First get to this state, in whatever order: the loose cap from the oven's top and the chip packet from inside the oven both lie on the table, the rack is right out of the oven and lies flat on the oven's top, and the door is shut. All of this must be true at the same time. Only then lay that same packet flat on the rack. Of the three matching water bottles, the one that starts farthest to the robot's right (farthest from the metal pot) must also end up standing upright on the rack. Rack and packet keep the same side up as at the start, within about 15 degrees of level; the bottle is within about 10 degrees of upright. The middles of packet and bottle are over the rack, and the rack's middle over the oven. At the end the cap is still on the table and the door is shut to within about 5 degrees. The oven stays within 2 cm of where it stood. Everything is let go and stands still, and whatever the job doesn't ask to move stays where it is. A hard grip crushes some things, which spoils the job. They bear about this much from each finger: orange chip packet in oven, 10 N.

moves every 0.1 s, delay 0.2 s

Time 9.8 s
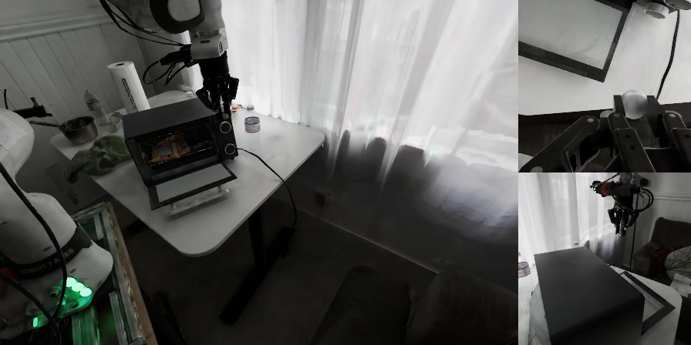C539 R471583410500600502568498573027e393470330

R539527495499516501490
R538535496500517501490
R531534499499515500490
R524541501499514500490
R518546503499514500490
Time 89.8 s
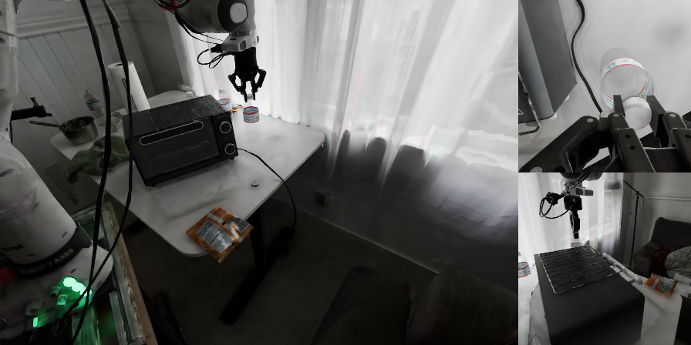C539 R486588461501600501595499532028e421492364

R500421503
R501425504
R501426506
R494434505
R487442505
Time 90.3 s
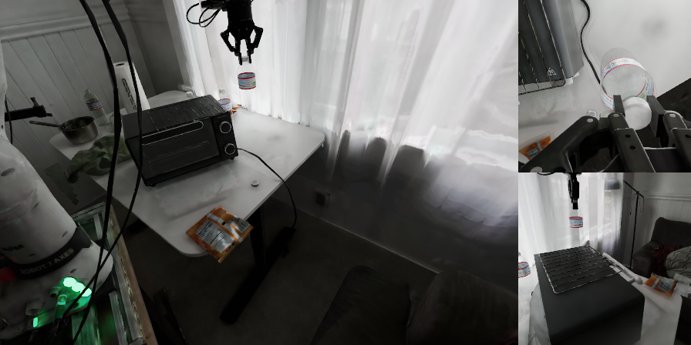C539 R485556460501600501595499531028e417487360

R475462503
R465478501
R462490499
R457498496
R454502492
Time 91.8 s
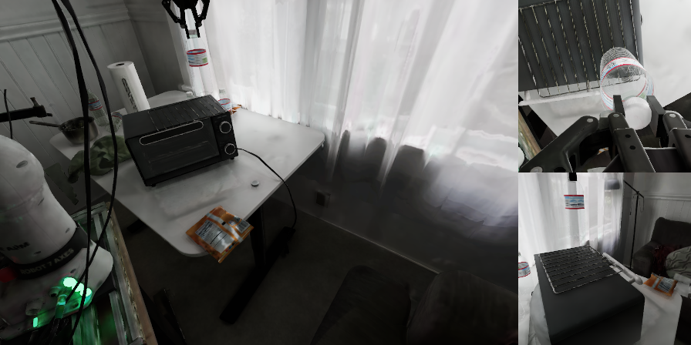C539 R447536453500600499595500532028e401475345

R461503497
R460502497
R456502497
R464502499
R463501499
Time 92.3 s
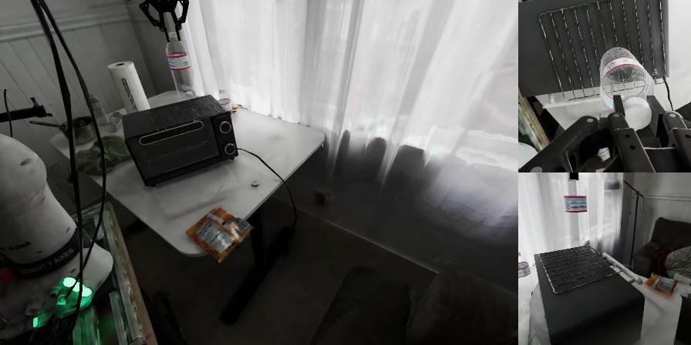C539 R432537450500600499595500532028e396472338

R461501499
R466501500
R469505501
R475508502
R482513504
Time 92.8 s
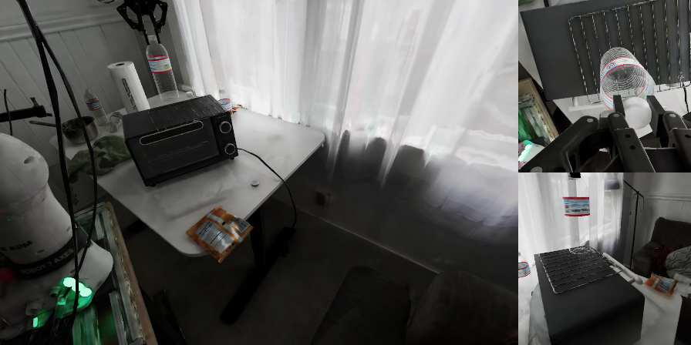C539 R418538447500600499595500532028e392470332

R487517505
R493518506
R496517507
R497514508
R497510508
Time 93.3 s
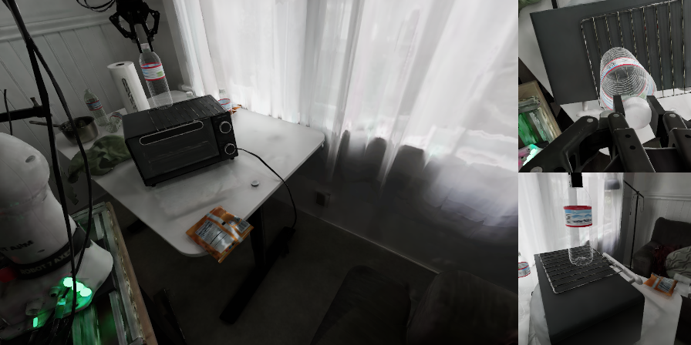C539 R413543446501600499595500532028e390470329

R497508508
R497507509
R497507509
R497506509
R497504509
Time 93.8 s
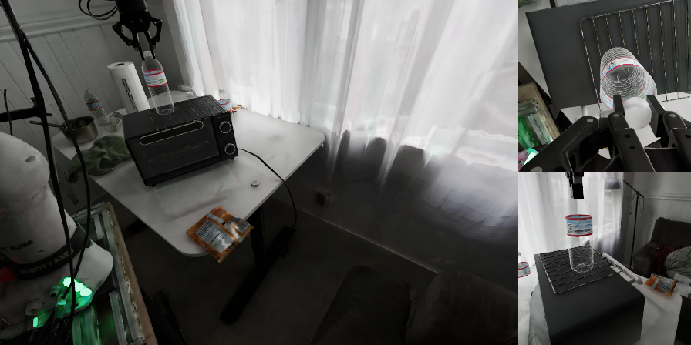C539 R413548445501600499595500532028e390470329

R497501509
R497499509
R497498509
R497498509
R498498508
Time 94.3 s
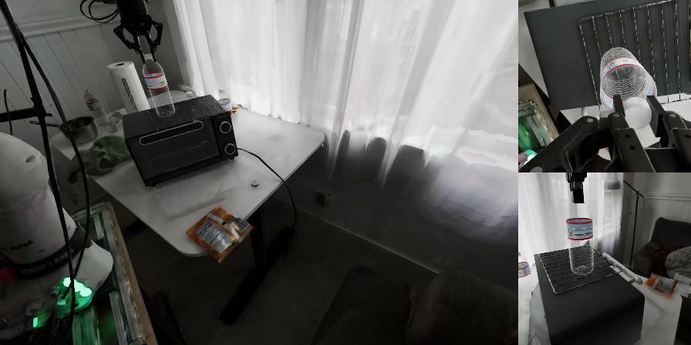C539 R413549446501600499595500532028e390470329

R500499505501501500524
R502499503500501500524
R502500502500500500524
R502501501499500500517
R500504500499500501509
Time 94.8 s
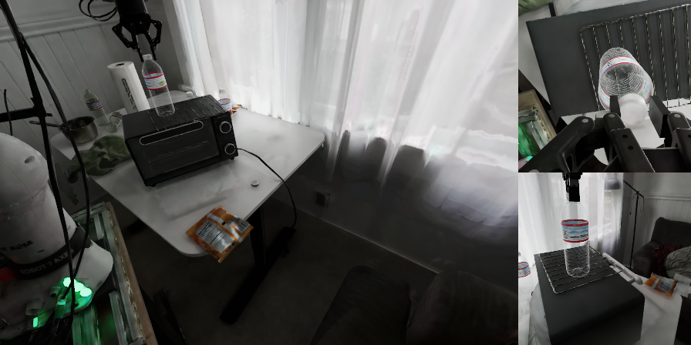C539 R412548448501600502595499531039e390470329

R500506499
R500506499
R500506499
R500505499
R499503499
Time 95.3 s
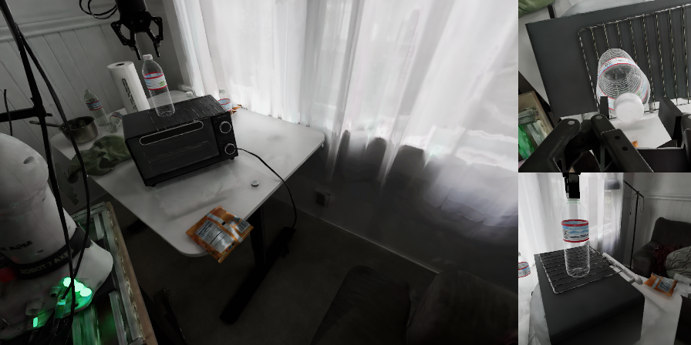C539 R412548448500600502595499531052e390470329

hold
hold
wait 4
R500485499
R500471499
R507464489500502503518
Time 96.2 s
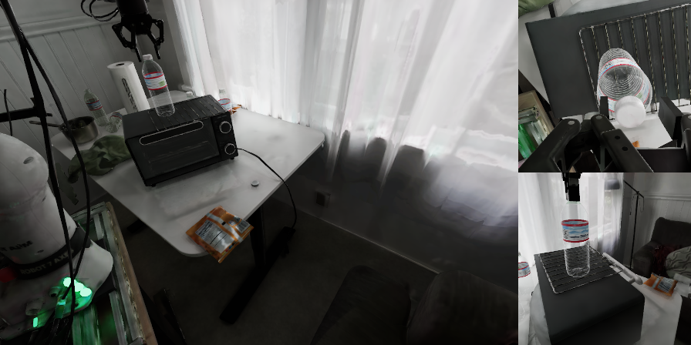C539 R412549448500600501595500531052e390470330

R514462479500504507518
R522477468500507510515
R528491462500508512506
R530504459500509513500
R522509467500507510500
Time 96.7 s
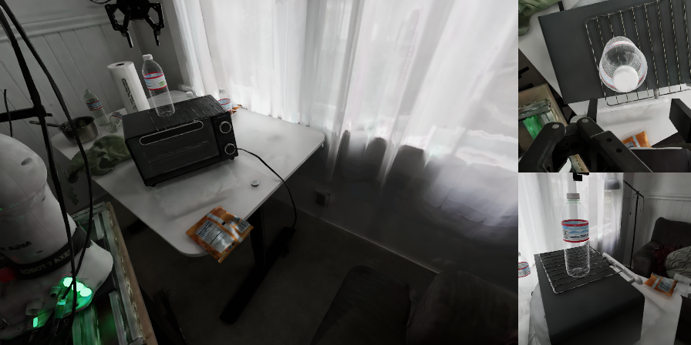C539 R415539442493600500596507526070e390470327

R520511466500507510500
R519511464500507511500
R521512459500508512500
R518509465500507510500
R519509464500507510500
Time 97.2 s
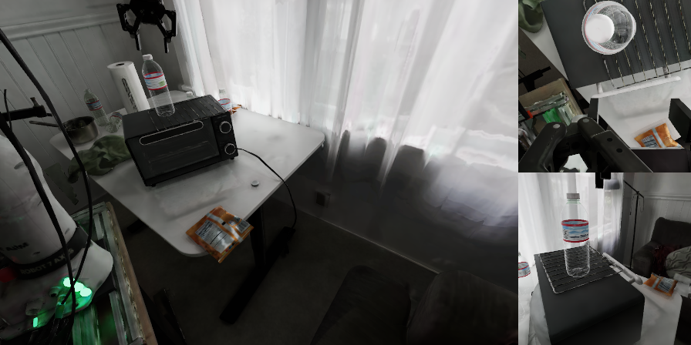C539 R424541430478598501596521516069e390469322

R519510463500508511500
R521511459500509512500
R518509466500507510500
R519510465500507510500
R518511464500507511500
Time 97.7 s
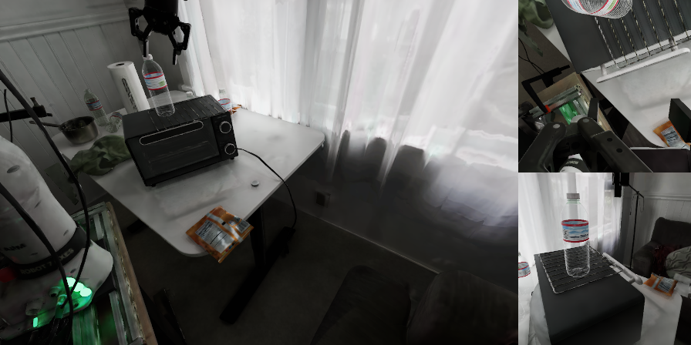C539 R433545416463593503593536505069e391469318

R520513461501508512500
R517510468501507510500
R518512467501507510500
R518514467501508511500
R520517463501508513500
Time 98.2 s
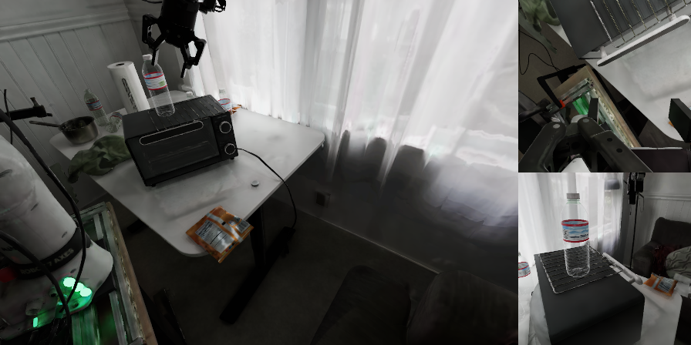C539 R440548405453588507588547497069e392469316

R516515471501507510500
R518518471501506511500
R518520471501506511500
R520524467501507513500
R517520474501506511500
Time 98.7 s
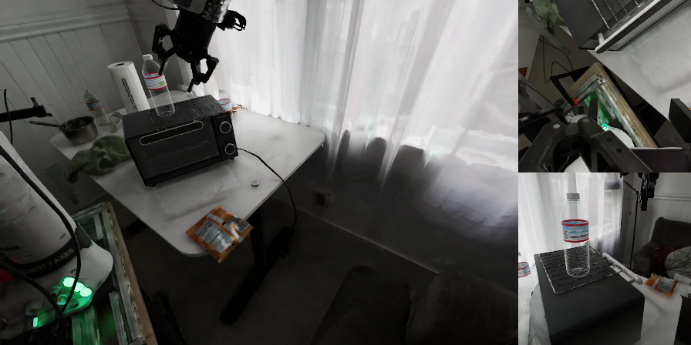C539 R446552394443581513580559490069e394469316

R517522473502506511500
R518524472502506512500
R519527468502507513500
R516522475502505510500
R517525474502505511500
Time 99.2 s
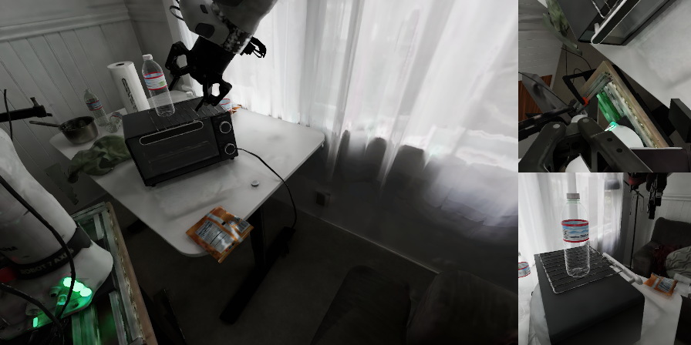C539 R453559384433572520571570486069e400470319

R517526474503505511500
R519530470503506513500
R517524475502505510500
R519527475503505511500
R520528475503505511500
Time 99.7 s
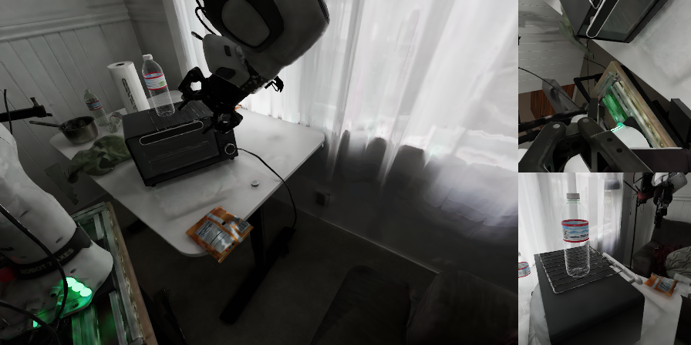C539 R458568374426561529559579485069e409472323

R522531471504505512500
R519527475502504510500
R520529474502504511500
R521530473503504512500
R522533470504504513500
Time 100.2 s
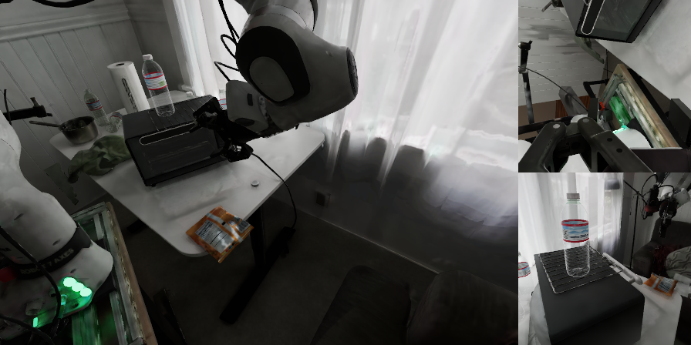C539 R463578365421549538547587486069e421477329

R520528474502503510500
R520531472502504511500
R521531471503504512500
R522533468504504513500
R519528472502503510500
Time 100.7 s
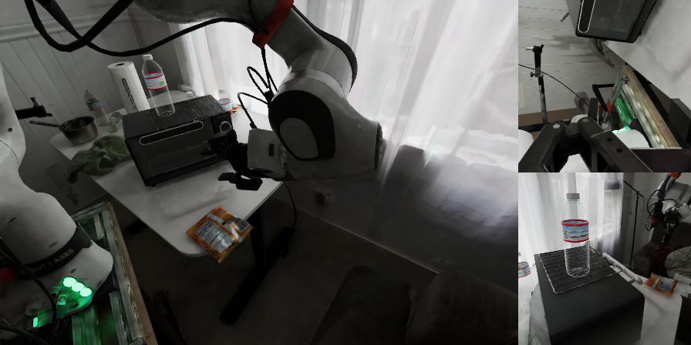C539 R468587356419536546535593489069e436487333

R520530471502503511500
R520531472503503512500
R522533470504503513500
R518529474503502511500
R517533473503502511500
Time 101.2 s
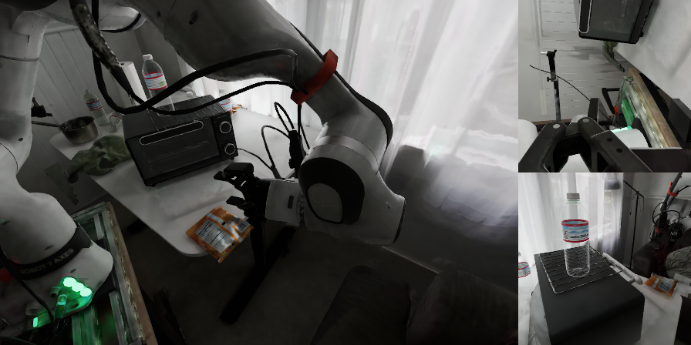C539 R474597347419522554522597492069e451501331

R517535473503502511500
R519538472504503512500
R515530478502501509500
R511536481502500509500
R509540484502499508500
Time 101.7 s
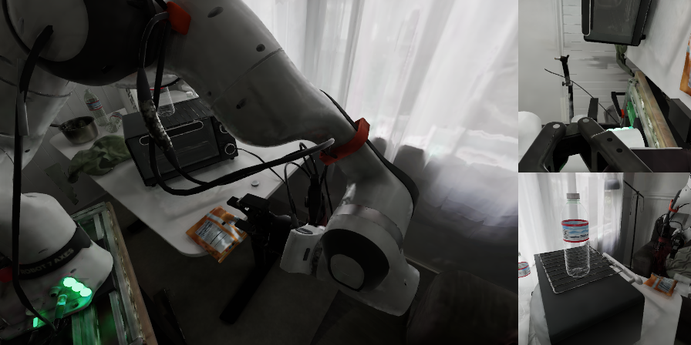C539 R479607339421509560509600497069e462518325

R508544487502499508500
R505549490501499507500
R502549493500498506500
R500545495500498505500
R500534496499497504500
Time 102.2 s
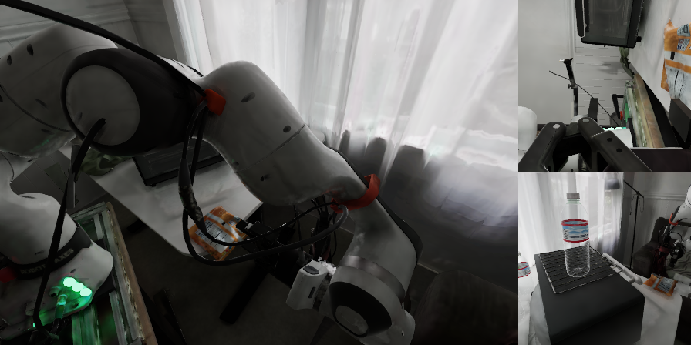C539 R481621335422500563501600502069e468534319

R501528497499497504500
R501523497498497503500
R501520497498498503500
R501518497498498503500
R500517496497498503500
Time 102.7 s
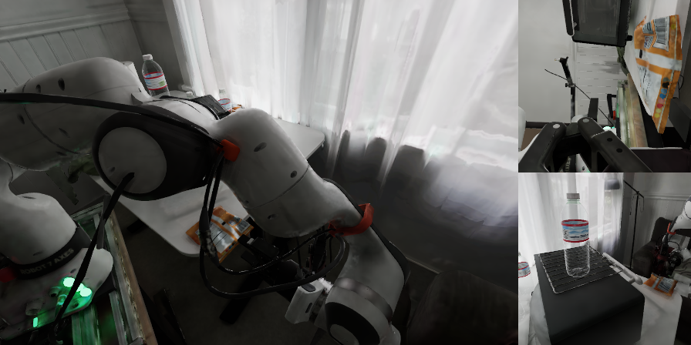C539 R480633335422496562499600505069e470546317

R500514496497498503500
R500513496497498503500
R500512497497498503500
R500513497497498503500
R500512497497498503500
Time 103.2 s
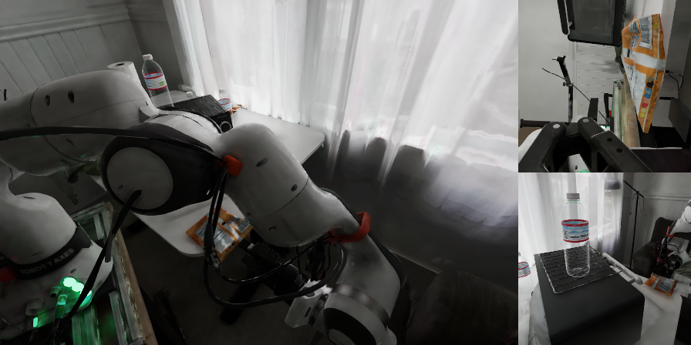C539 R480637335422495562499600505069e470551316

R500510497496498503500
R500507497496499503500
R500505497496499503500
R500504497496499503500
R500504497496498503500
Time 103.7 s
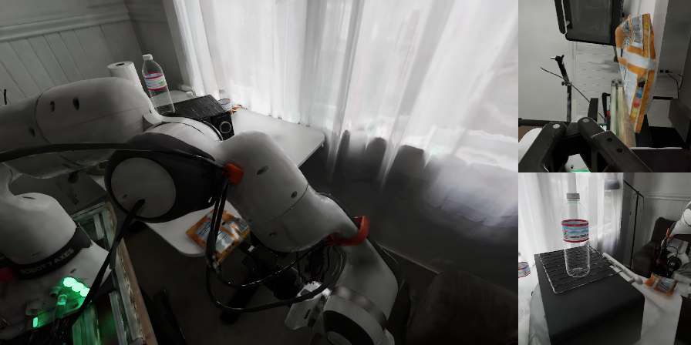C539 R480639335422495562498600506069e470554316

R500504497497498503500
R500503497498498502500
R499502498
R499500498
R499499498
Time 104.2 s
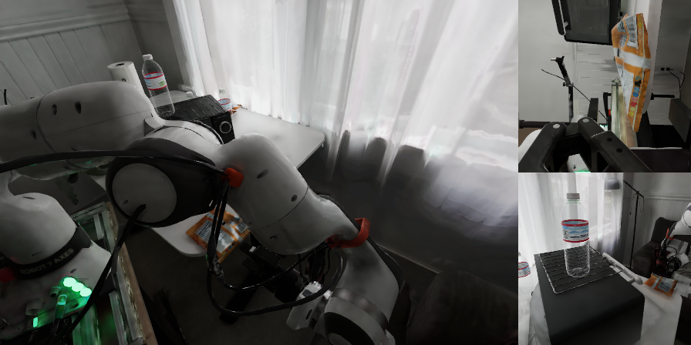C539 R480640335421495562496600503069e470555315

R499499498
R498499498
R498499499
R498499499
hold
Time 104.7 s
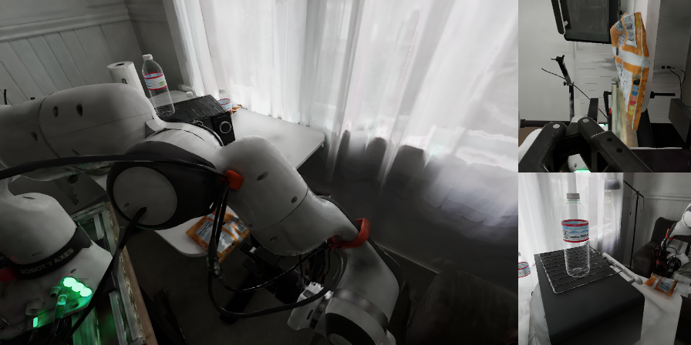C539 R480641335421495561496600503069e470556315

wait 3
R492499506
R484499513
R476499519
R472499522
R472499521
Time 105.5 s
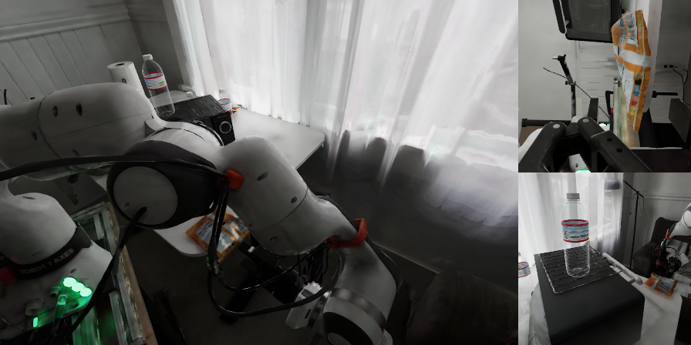C539 R479640336421493561494600503069e470555316

R475498519499500497500
R478497515499501497500
R482497512499501497500
R484497509499501497500
R486498508499501497500
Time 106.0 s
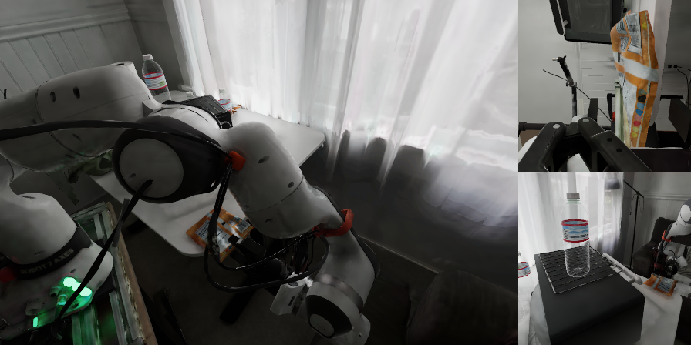C539 R471641342421492560493600504069e470550321

R487499508499501496500
R487500508499501496500
R488500508499501496500
R490500507499500497500
R493500505499500497500
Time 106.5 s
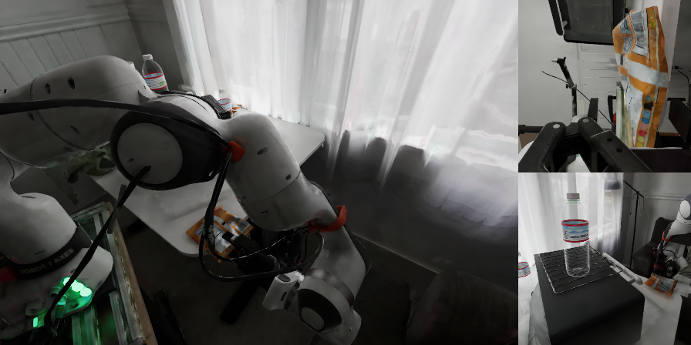C539 R468640344421492561493600504069e470547323

R495501504499501497500
R496502502499501496500
R496502502499501496500
R497501502499501496500
R497500502499501497460
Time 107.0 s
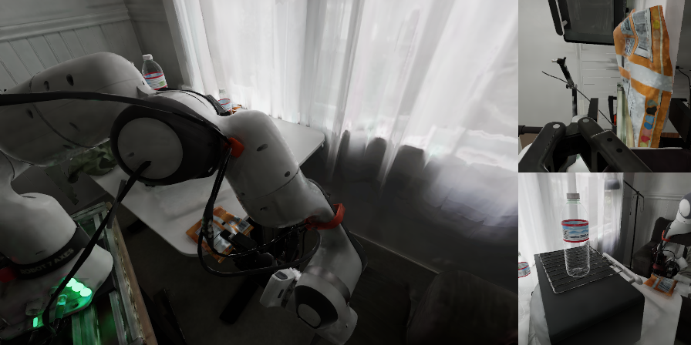C539 R466640345421492561493600504069e469545324

R498499502499500498460
R499500501499500499460
R500501500499500500465
R500501499499500500474
R501502499500501500483
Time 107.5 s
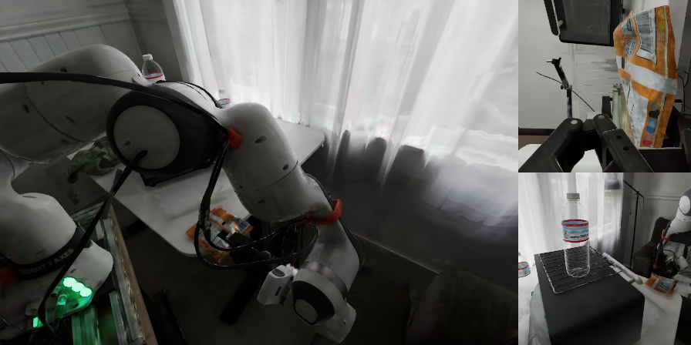C539 R466640346421495561496600503044e469543325

R501501499500501500492
hold
hold
R502501501
R502501502
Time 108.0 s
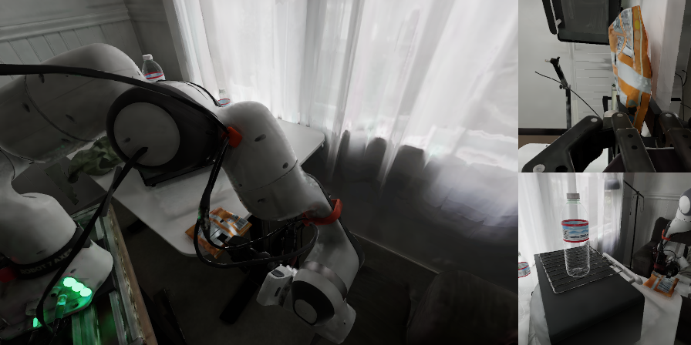C539 R465640345421496561496600502022e469542325

R501501501
R501501501
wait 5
R500486500
R500472500
R503453510
R506438521
R510433539
R513434553499499501500
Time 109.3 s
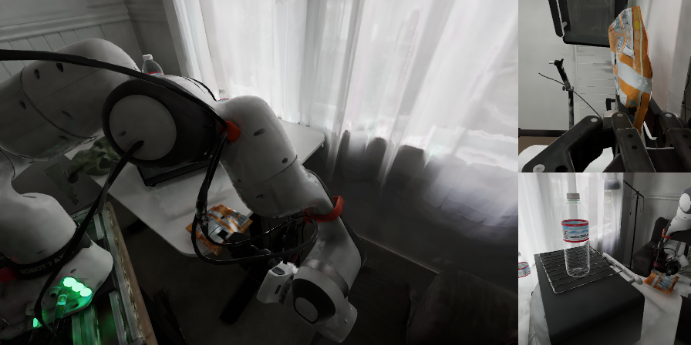C539 R466635346421495562496600504022e468539326

R513437562
R511441565499499503500
R511444565498500503500
R511444563498500503500
R512444561499500503500
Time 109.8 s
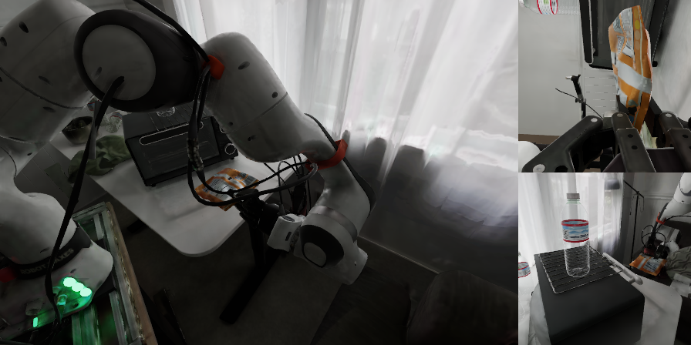C539 R473615366421495561497600505022e464524333

R513443560499500503500
R514444559499500503500
R515445559499500503500
R513448559498499503500
R510451559498499503500
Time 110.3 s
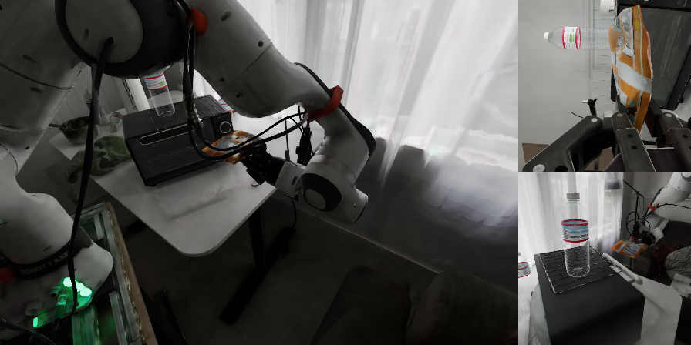C539 R479597390422493562496600506022e459515339

R501461554498499502500
R493470550
R490479540497499501500
R483485537497500501500
R476489536497501501500
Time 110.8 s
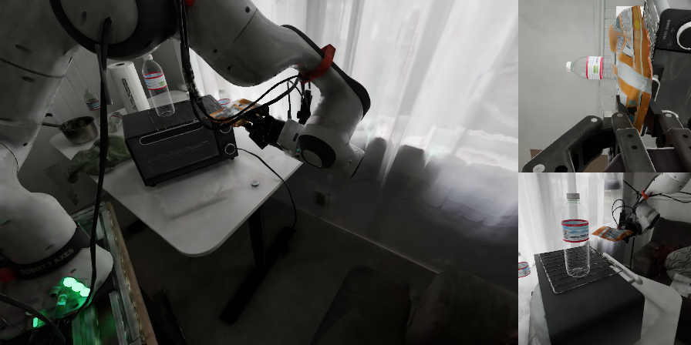C539 R480582411421491561494600507022e454510344

R472491534497501502500
R465493533497501502500
R461494532497501501500
R459496532497501501500
R458496530
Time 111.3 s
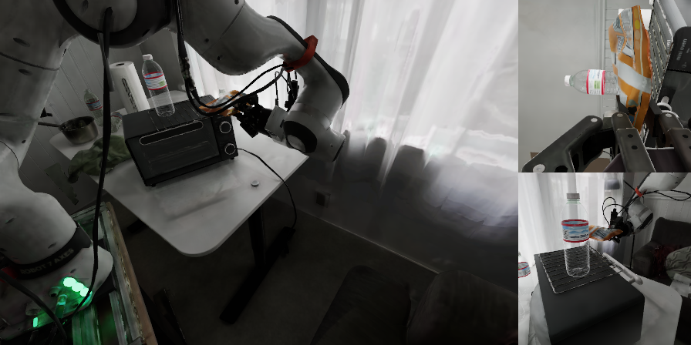C539 R472581424421491560493600507022e450507348

R461497527
R468497520
R476501514
R482504510
R488503505
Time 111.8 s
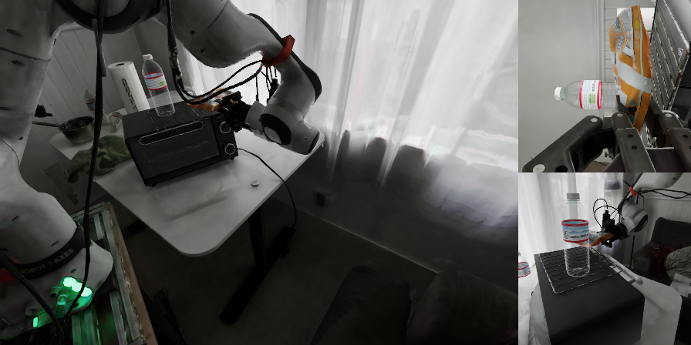C539 R459582434421490560492600505022e445503352

R492506503
R494507502
R495508503
R495509503
R496510503
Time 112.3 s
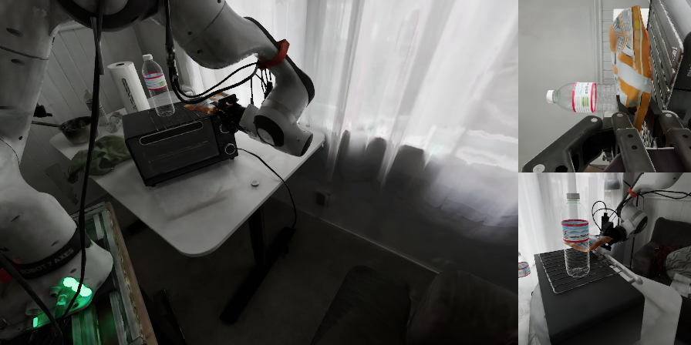C539 R456584436421491561492600504022e445503353

R496511503
R497511503
R497509504
R498506504
R498503504
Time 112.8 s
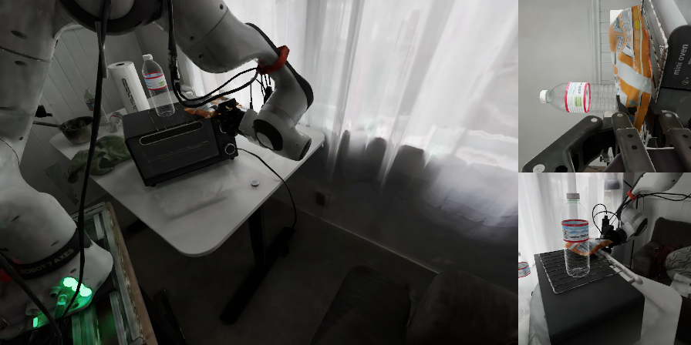C539 R456588435422491562492600504022e445504353

R499502504
R499501504
R499501504
R499501504
R500501503500500499537
R501500501500500499537
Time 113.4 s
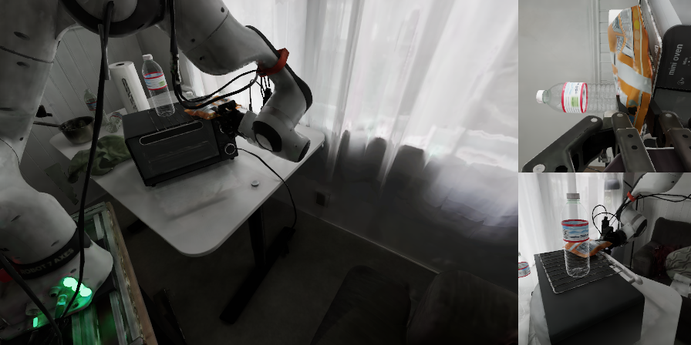C539 R455589436422491562492600504022e446505353

R501500500500500500535
R501500499500500500526
R500500499500500500518
R500500499500500500509
hold
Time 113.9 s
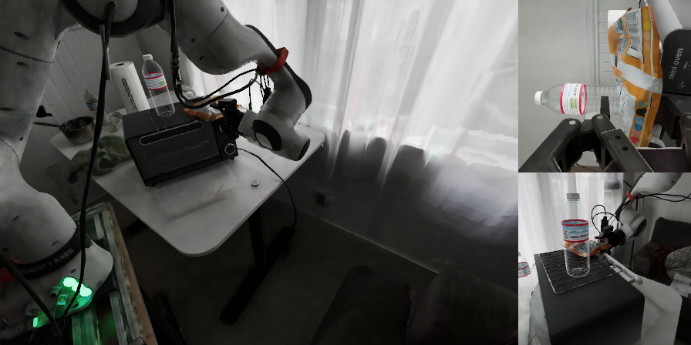C539 R455589437422492562493600505055e446505353

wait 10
R508500493
R516500486
R527500477
R535500470
R533500470
R530497472500497501500
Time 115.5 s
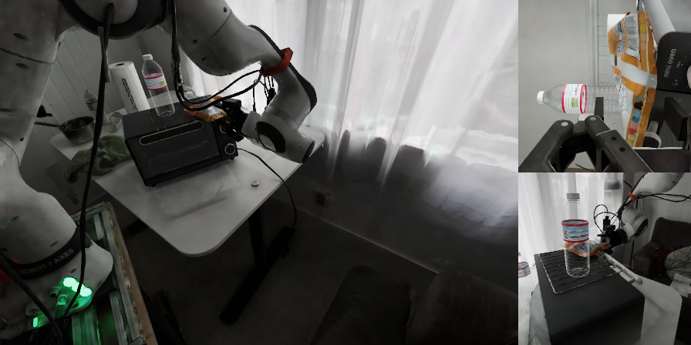C539 R460589434423492563494600505060e447505352

R524494477499496502500
R519493481499495502500
R512494486498495502500
R512490487497495502500
R513486485497496502500
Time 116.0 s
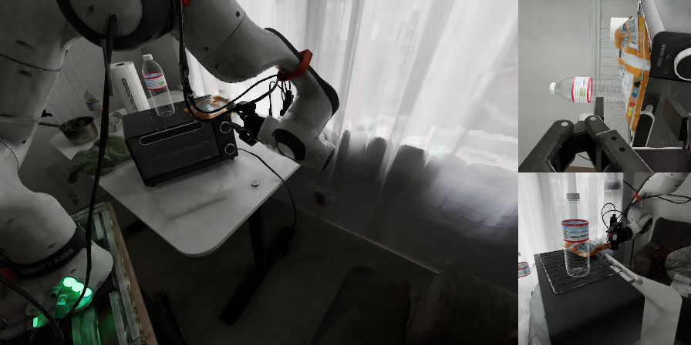C539 R471587425424491564495600507060e451508348

R512485486497496502500
R511486486497496502500
R506490489497496502500
R502494492497496502500
R499496494497497502500
